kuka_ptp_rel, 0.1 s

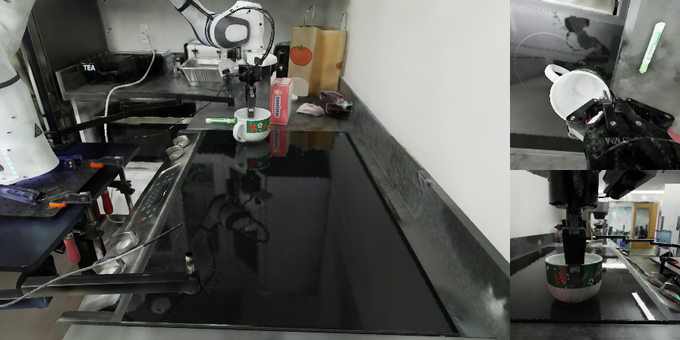R joints 18 38 12 -98 -11 135 26, 593 325 72, 0 0 -100, -16 99 0, 5. Camera 661 -770 445, -4 88 -48, 100 5 0

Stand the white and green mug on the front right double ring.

PTP_REL {A1 -0.03, A2 -0.27, A3 0.01, A4 -0.10, A5 0.00, A6 -0.12, A7 0.07}
GRIP(0.1)
